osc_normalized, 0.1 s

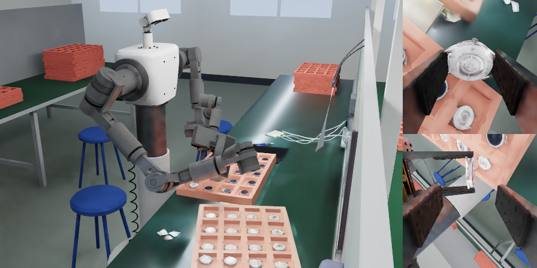R 340 -172 167, -60 56 -57, 1 -71 -71, 52. L 310 -123 127, 3 -66 -75, -77 -50 40, 41. Camera 851 -1681 888, -32 88 -34, 94 34 0

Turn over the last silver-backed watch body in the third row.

[0.000, 0.000, 0.000, 0.000, 0.000, 0.000, -0.09, -0.002, -0.019, 0.018, -0.014, -0.019, -0.019, 0.27]
